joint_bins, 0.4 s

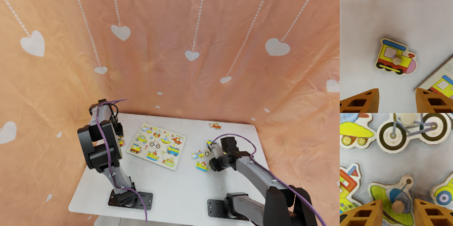R joints 9 68 27 -33 -6 -19, 209 -181 19, 26 14 -95, 47 -88 0, 27. L joints 27 101 74 -63 0 5, 280 372 77, 0 -1 -100, 38 -92 1, 33. Camera -109 62 811, 63 3 -78, 9 -100 3

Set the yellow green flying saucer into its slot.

128 128 128 128 128 128 73 128 128 128 128 128 128 92
